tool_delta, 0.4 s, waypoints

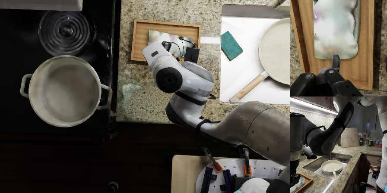R 66 1278 228, 0 94 35, -16 34 -93, 59. Camera 1400, 0 100 7, 100 0 0

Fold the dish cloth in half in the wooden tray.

R547532432500504498531
